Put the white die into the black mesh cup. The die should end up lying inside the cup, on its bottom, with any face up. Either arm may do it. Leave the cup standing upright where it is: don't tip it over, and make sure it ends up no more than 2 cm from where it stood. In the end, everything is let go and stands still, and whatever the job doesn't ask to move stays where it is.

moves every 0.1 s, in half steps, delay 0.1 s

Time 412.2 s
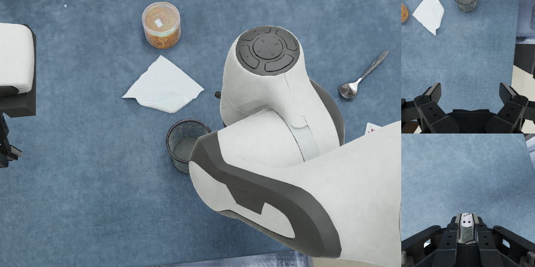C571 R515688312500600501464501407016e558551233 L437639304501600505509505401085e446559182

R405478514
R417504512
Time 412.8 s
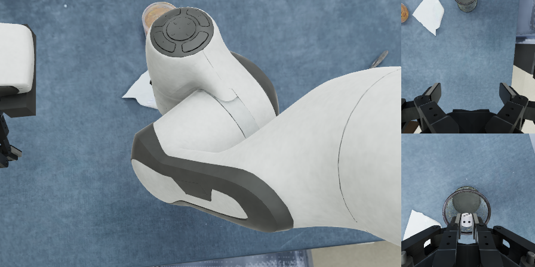C571 R494687315500600500464500407016e554553244 L437639304501600505509505401085e446559182

R500496500
R502496500
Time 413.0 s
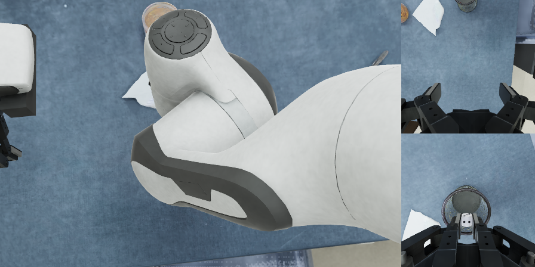C571 R494687315500600500464500407016e554553244 L437639304501600505509505401085e446559182

R502496500
R502498498
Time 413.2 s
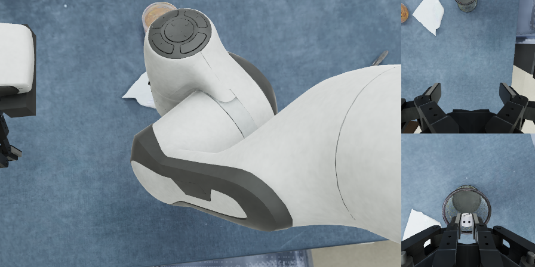C571 R494687315500600500464500407016e554553244 L437639304501600505509505401085e446559182

hold
hold
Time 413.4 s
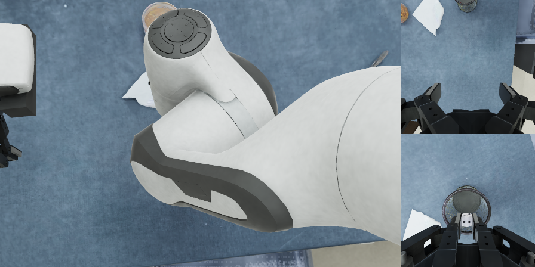C571 R494687315500600500464500407016e554553244 L437639304501600505509505401085e446559182

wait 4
R500516500
R500534500
R498554502
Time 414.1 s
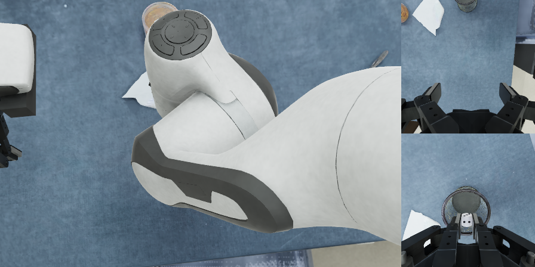C571 R494688315500600500464500407016e554553245 L437639304501600505509505401085e446559182

R498560504
R500552506
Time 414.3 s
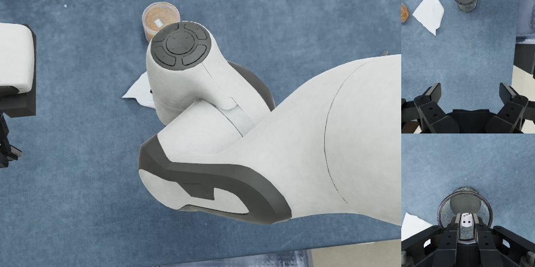C571 R494696315500600500464500407016e553555252 L437639304501600505509505401085e446559182

R500544504
R498528504
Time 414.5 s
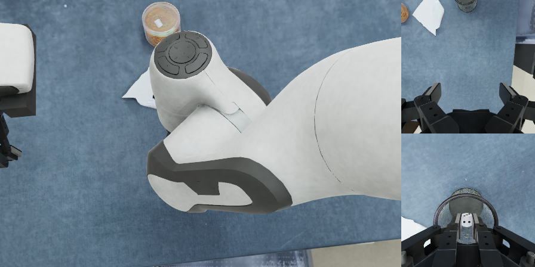C571 R494700315500600500464500407016e552557256 L437639304501600505509505401085e446559182

R496520502
R498508504
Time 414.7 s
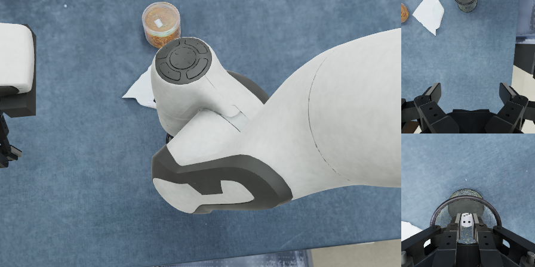C571 R494702315500600500464500407016e552557258 L437639304501600505509505401085e446559182

R498504502
hold
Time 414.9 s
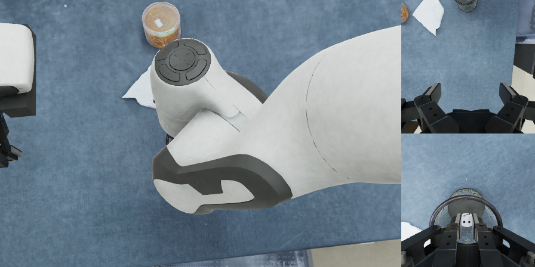C571 R494703315500600500464500407016e552558258 L437639304501600505509505401085e446559182

hold
R500502502500500500514
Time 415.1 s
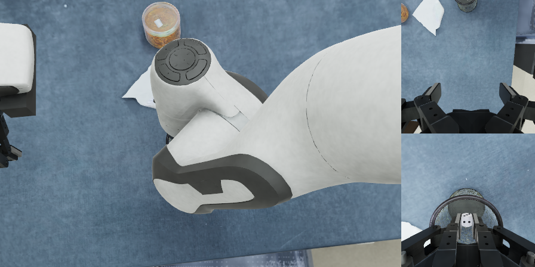C571 R494703315500600500464500407016e552558258 L437639304501600505509505401085e446559182

hold
hold
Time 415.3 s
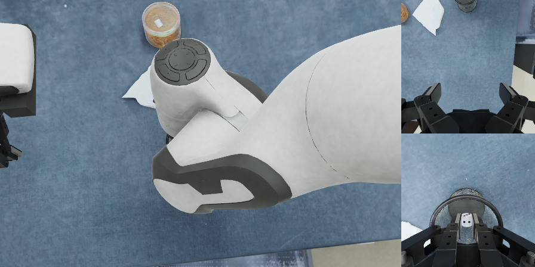C571 R494703315500600500463500407017e552558258 L437639304501600505509505401085e446559182

R498500500500500500496
hold
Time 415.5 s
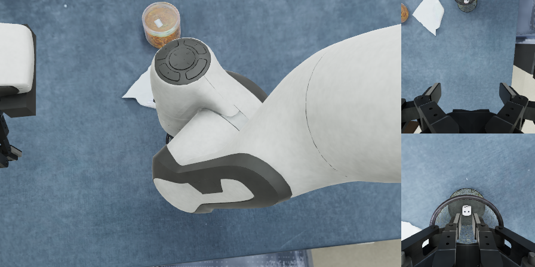C571 R494703315500600500464500407019e552558259 L437639304501600505509505401085e446559182

hold
R500482500
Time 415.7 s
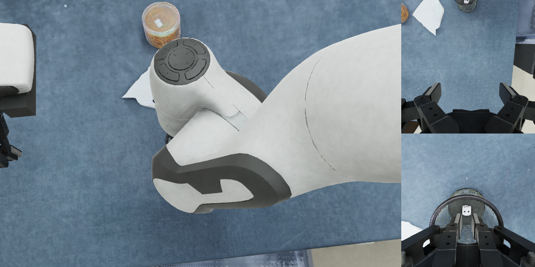C571 R494703315500600500463500407016e552558259 L437639304501600505509505401085e446559182

R502464500
R502430498500500500511
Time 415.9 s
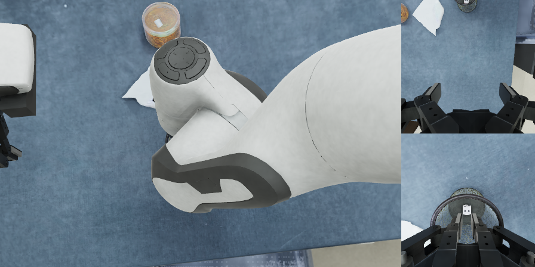C571 R494701316500600500463500407015e552557257 L437639304501600505509505401085e446559182

R502410496500500500511
R502406494498500500525
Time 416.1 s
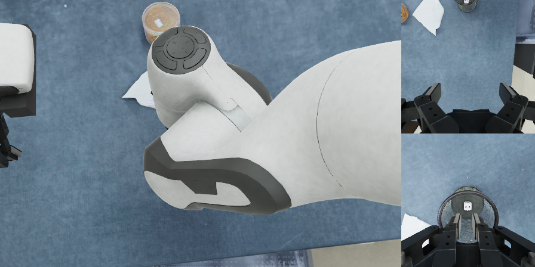C571 R494694316499600501463501407023e553555250 L437639304501600505509505401085e446559182

R502414494498500500518
R502438498498500500540
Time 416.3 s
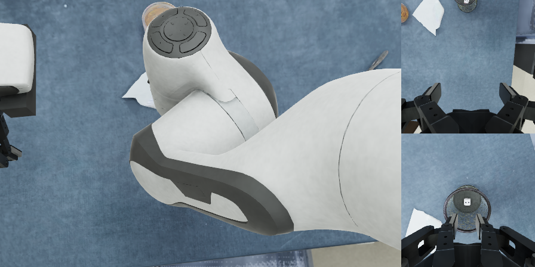C571 R494682316500600501463500407037e555552240 L437639304501600505509505401085e446559182

R502452498498500500540
R502472496498500500539
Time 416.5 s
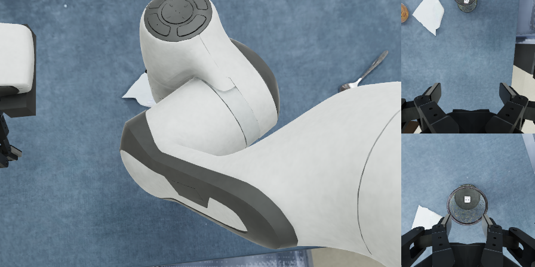C571 R494678316500600501463500407050e555551237 L437639304501600505509505401085e446559182

R500482498500498500530
R500494496500498500522
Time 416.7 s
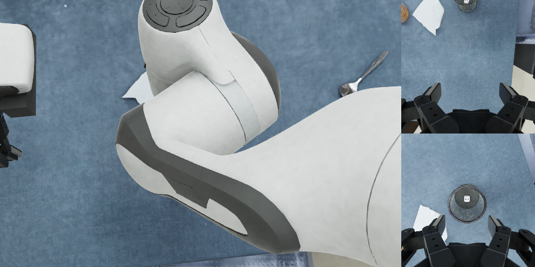C571 R494675316500600500463500407068e555551235 L437639304501600505509505401085e446559182

R502498496500500500513
R502498496
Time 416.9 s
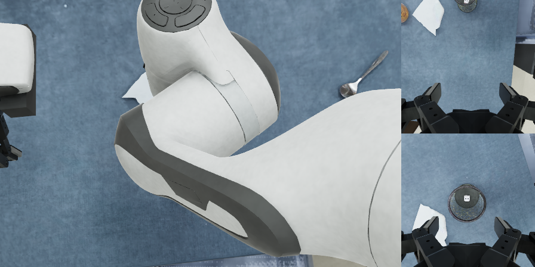C571 R494675316500600500463500407085e556551234 L437639304501600505509505401085e446559182

hold
hold
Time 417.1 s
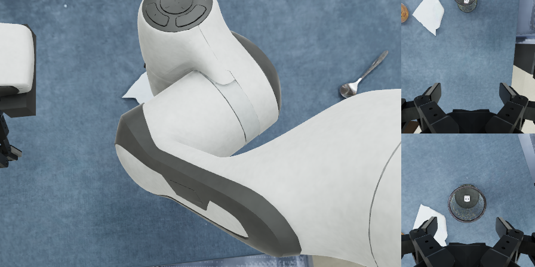C571 R494675316500600501463500407085e556551234 L437639304501600505509505401085e446559182

hold
hold
hold
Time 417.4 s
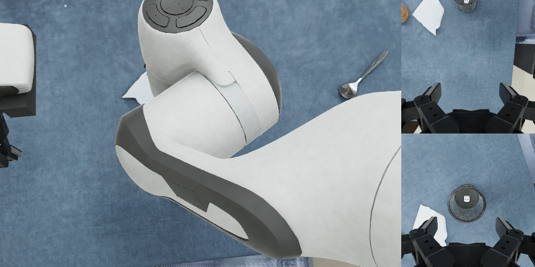C571 R494674315500600501463500407085e556551234 L437639304501600505509505401085e446559182

hold
hold
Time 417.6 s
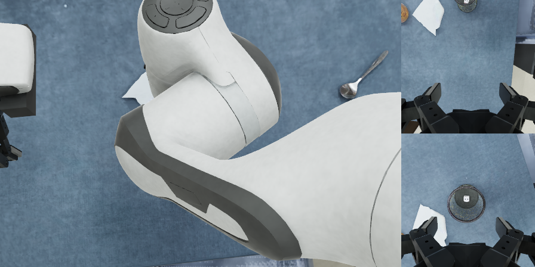C571 R494674315500600501463500407085e556551234 L437639304501600505509505401085e446559182

hold
hold
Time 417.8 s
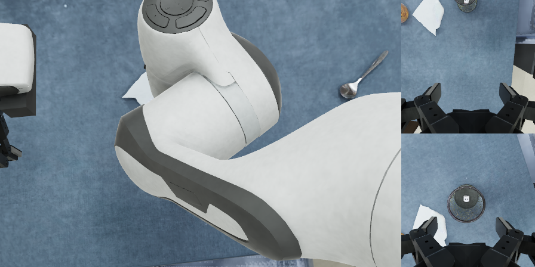C571 R494674315500600501463500407085e556551234 L437639304501600505509505401085e446559182

hold
hold
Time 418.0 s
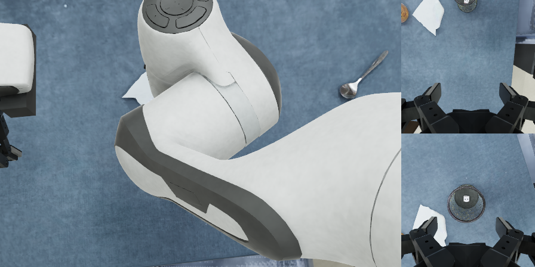C571 R494674315500600500463500407085e556551234 L437639304501600505509505401085e446559182

hold
hold
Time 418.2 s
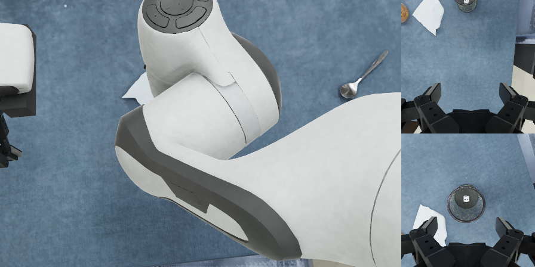C571 R494674315500600500463500407085e556551234 L437639304501600505509505401085e446559182

hold
hold
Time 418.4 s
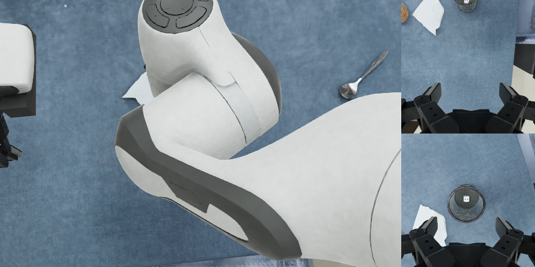C571 R494674315500600500463500407085e556551234 L437639304501600505509505401085e446559182

hold
hold
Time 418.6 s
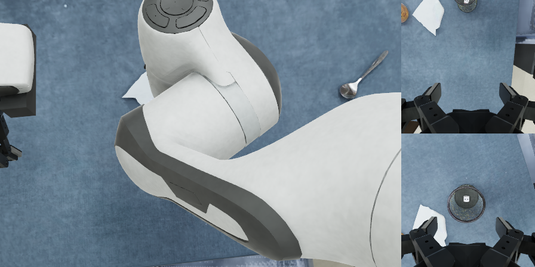C571 R494674315500600500463500407085e556551234 L437639304501600505509505401085e446559182

done
